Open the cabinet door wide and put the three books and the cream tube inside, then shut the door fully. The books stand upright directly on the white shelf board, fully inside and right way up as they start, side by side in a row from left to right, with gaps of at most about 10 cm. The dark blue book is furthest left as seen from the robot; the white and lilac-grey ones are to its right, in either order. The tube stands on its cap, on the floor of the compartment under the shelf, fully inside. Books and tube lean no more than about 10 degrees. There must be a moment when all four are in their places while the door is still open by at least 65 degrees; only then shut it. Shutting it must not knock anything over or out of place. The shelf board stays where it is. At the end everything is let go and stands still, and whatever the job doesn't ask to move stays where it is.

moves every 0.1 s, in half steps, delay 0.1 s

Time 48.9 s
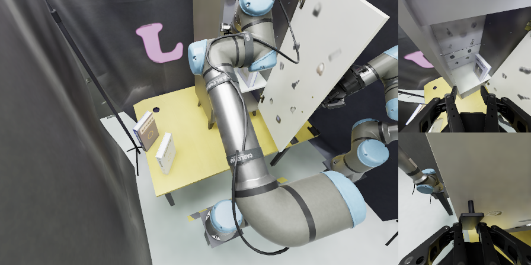C558 R630667392431571487480500598031 L533612428504571570600503491062

L349660521482506507500
L330682507482506507500
L321698487482508505500
L315710466484508503500
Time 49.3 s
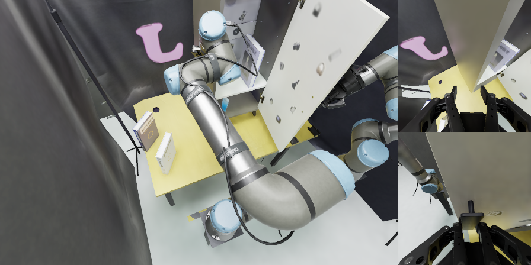C558 R630667392431571487480500598031 L509638430504578563599506487062

L317716439486510499500
L327718417490510497500
L346712395492510495500
L369702383496508494500
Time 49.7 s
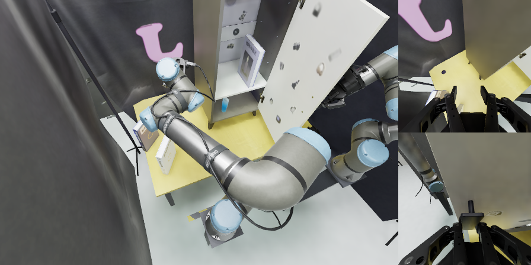C558 R630667392431571487480500598031 L477677419507582556598504481062

L392686374500506494500
L419668376504504494500
L441648380508504495500
L462626393508504495500
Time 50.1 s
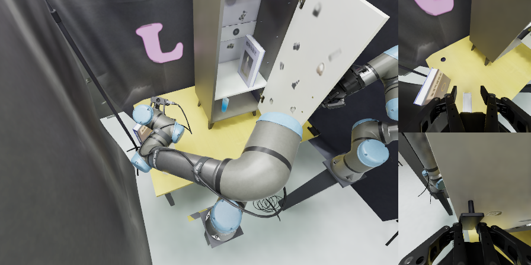C558 R630667392431571487480500598031 L458709397512582556597501478062

L477604407510502497500
L488580427508500497500
L494558446508500499500
L498534468
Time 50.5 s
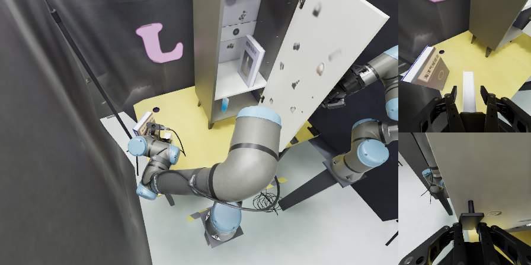C558 R630667392431571487480500598031 L454727381514579560597500477062

L499516486
L500504496
hold
hold
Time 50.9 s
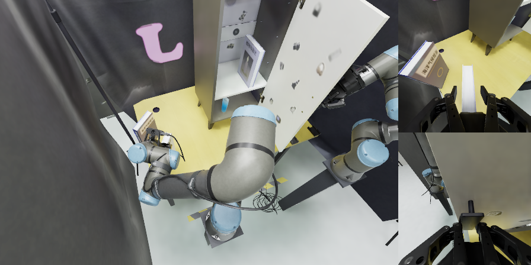C558 R630667392431571487480500598031 L454730378515578561597500476062

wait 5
L500506500
L500510500
L500514502
L502516502
L502516502
L502516500
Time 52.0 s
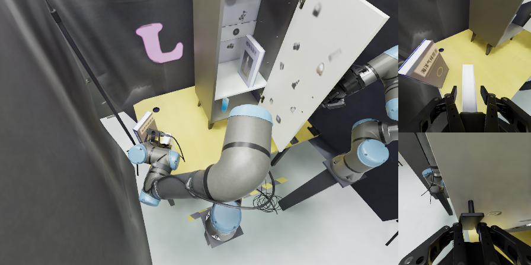C558 R630667392431571487480500598031 L453733378514578561597501476062

L502514500
L502514500
L502512502
L502512502
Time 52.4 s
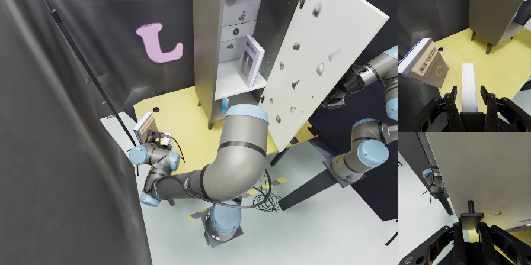C558 R630667392431571487480500598031 L453735378514578561597501476062

L502510502
L502510500
L502508500
L504508500
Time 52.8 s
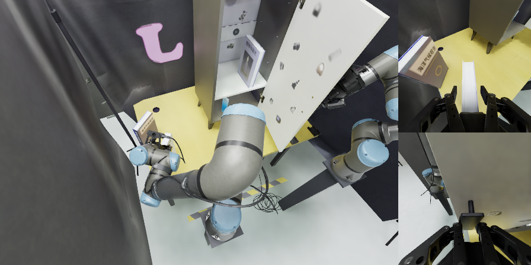C558 R630667392431571487480500598031 L453737378514578561597501476062

L502506500
L502508500
L502506502
L502506502
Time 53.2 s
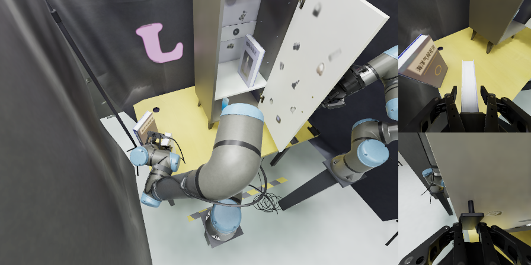C558 R630667392431571487480500598031 L453738378514578561597501476062

L502506502
L502508500
L502508500
L502508500
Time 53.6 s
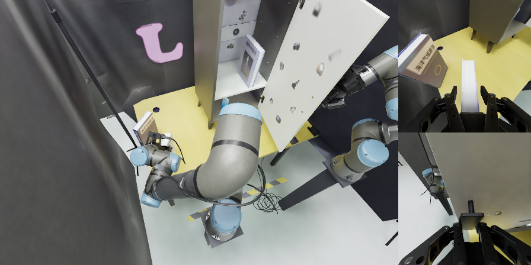C558 R630667392431571487480500598031 L453739378514578561597501476062

L502506500
L502506500
hold
hold
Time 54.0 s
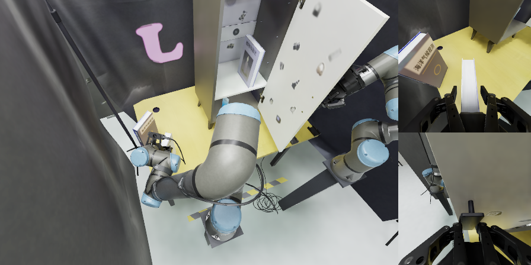C558 R630667392431571487480500598031 L453739378514578561597501476062

hold
hold
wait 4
L500500500500500498460
L500498500500500498460
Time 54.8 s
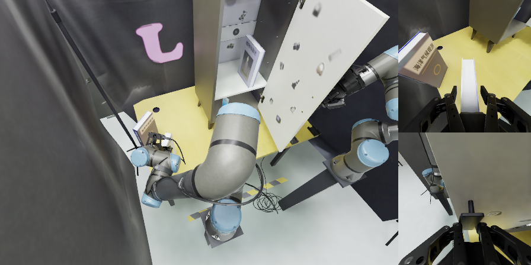C558 R630667392431571487480500598031 L454740378515578561597500476062

L500498500500500498460
L498498502500500500460
L498498502500500500464
L498496502500500500464
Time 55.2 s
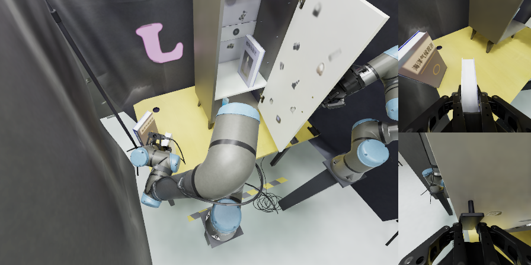C558 R630667392431571487480500598031 L454740378515578561597499476036

L500474500500500500464
L500452500
L519418507500496500490
L537404515500494500490
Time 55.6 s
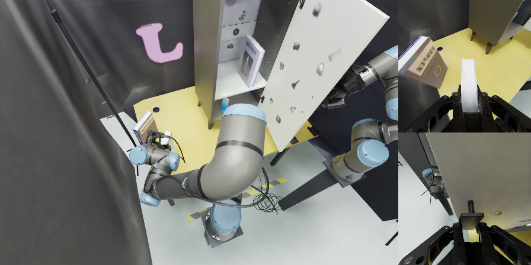C558 R630667392431571487480500598031 L454734378515578561597499476036

L566400527500490500490
L579410532500490500490
L591416535500488500490
L593416535500488500490
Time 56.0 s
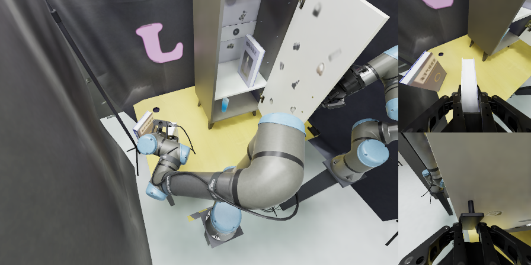C558 R630667392431571487480500598031 L467716384511578562599499483036

L593418535500488500490
L593418535500488500490
L591418537500488500490
L591416537500488500490
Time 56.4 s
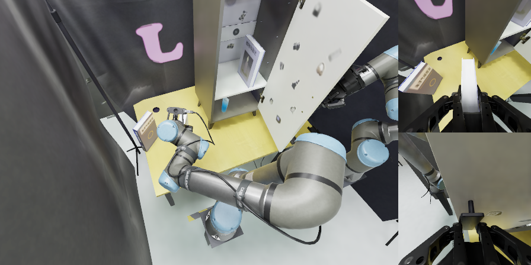C558 R630667392431571487480500598031 L484701390506578562600499491036

L591418539500488500490
L591418539500488500490
L589416541500488500490
L589416539500488500490
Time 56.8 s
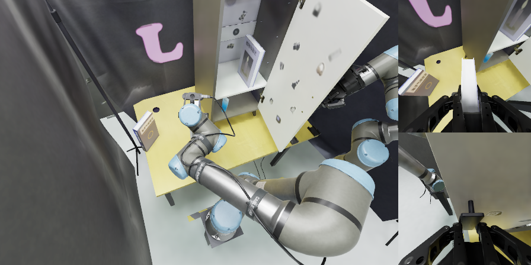C558 R630667392431571487480500598031 L498688396503578562600499497036

L589418539500488500490
L591418541500488500490
L591418543500488500490
L591420543500488500490
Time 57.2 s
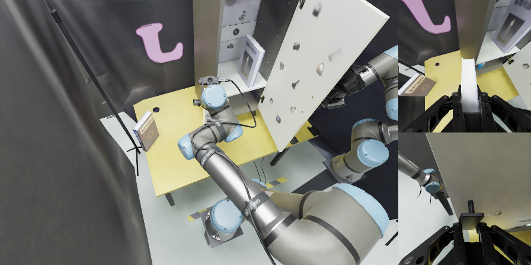C558 R630667392431571487480500598031 L516672404497578562600499506036

L591424543500490500490
L592424545500490502490
L585430542500490500490
L577438538500490500490
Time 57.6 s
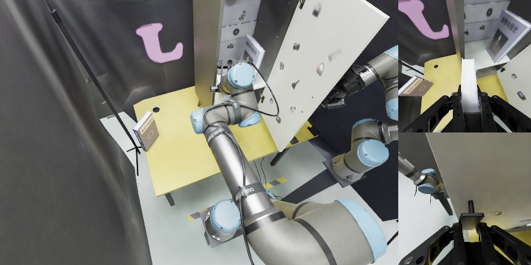C558 R630667392431571487480500598031 L533658412493578562599500512036

L544464521
L519484511
hold
hold
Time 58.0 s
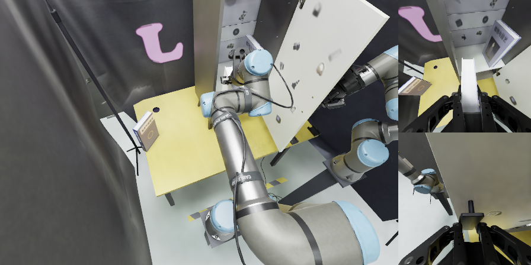C558 R630667392431571487480500598031 L538654415491578562599499515036

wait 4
L501496510
L501486538500496500490
L502474582498492500490
L507468624498488500490
L518472655498486500490
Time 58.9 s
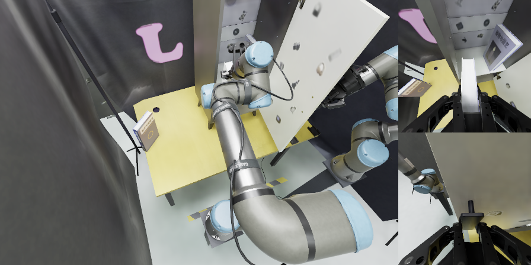C558 R630667392431571487480500598031 L538650427489579561598499519036

L529482676500486500490
L542496687500484500490
L552512685500484502490
L563528670500484502490
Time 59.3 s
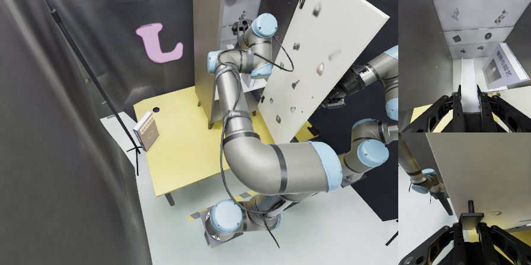C558 R630667392431571487480500598031 L543648455484579560596499527036

L563536644500488502490
L554536610502490500490
L535526568502494500490
L516512529
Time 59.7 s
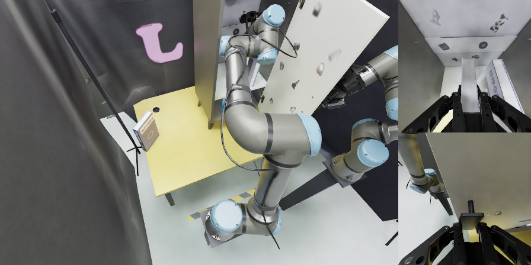C558 R630667392431571487480500598031 L554654481479578559594500535036

L505502508
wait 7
L502502500
L502504500
L500506500
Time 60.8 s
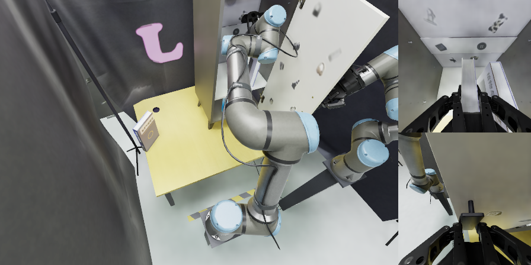C558 R630667392431571487480500598031 L555654482478578559594500535036

L500508500
L500508500
L500508500
L500510498
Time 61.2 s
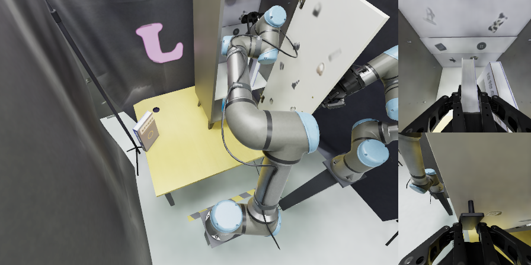C558 R630667392431571487480500598031 L555655482478578559594500535036

L500510498
L500510498
L500506498
L500508498
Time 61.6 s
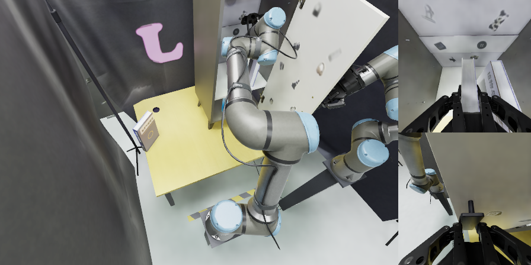C558 R630667392431571487480500598031 L555656483478578559594500535036

L500508498
L500500500
hold
hold
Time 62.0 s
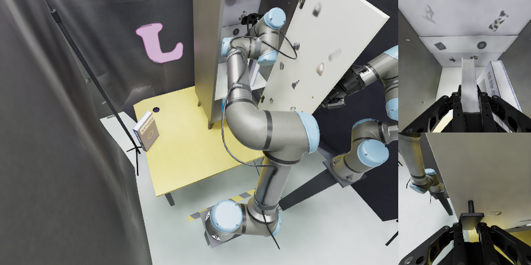C558 R630667392431571487480500598031 L555656483478578559594500535036

hold
hold
L500500500502500500526
L500500500502500500526
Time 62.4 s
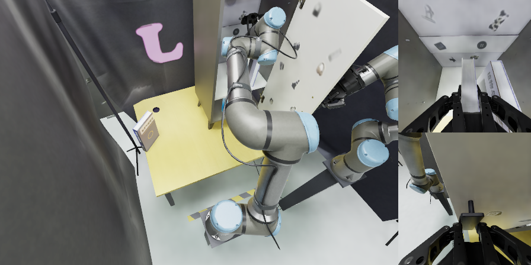C558 R630667392431571487480500598031 L555656483478578559594500535036

L500500500502500500526
L500500498500500500521
L505482484500500500508
L512464467
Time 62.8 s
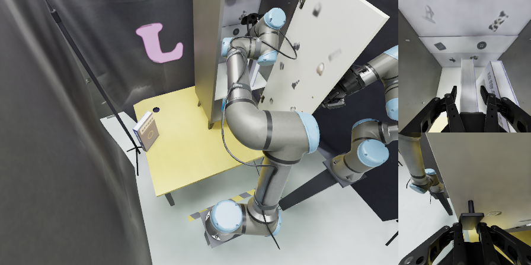C558 R630667392431571487480500598031 L555656482478577560594499535062

L520434442
L525418428500502502500
L507414411500512502500
L489418405500522502500
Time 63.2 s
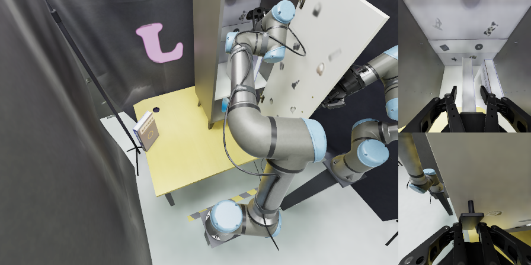C558 R630667392431571487480500598031 L559642470479577560594500533062

L464426400500532500500
L455428403502534500500
L447432406502536500500
L445430408502536500500
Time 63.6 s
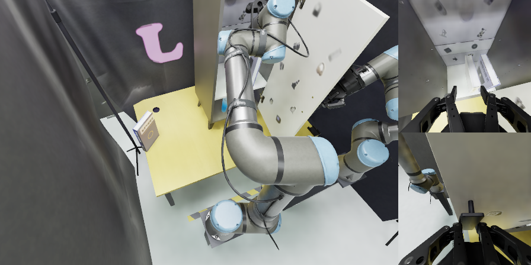C558 R630667392431571487480500598031 L553631455490577563599500516062

L441430410500536500500
L437430410502536500500
L433432413502534502500
L431432415502534502500
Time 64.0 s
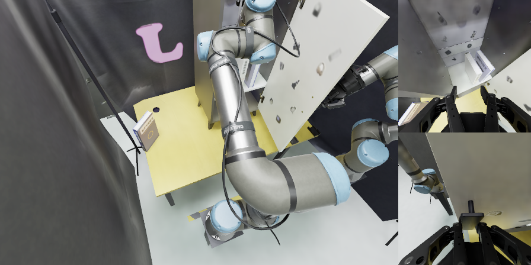C558 R630667392431571487480500598031 L541616436506576565600500490062

L436438425500532500500
L443440434502530500500
L465466462502516500500
L485484485502506500500
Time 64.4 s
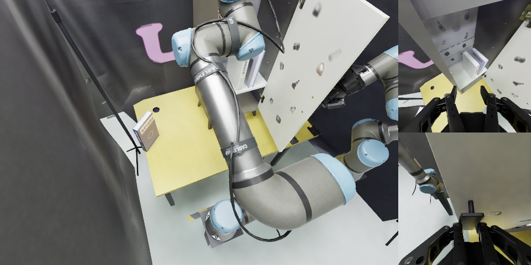C558 R630667392431571487480500598031 L531607425517576563597500474062

hold
hold
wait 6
L486512507498500502500
L452542530496502502500
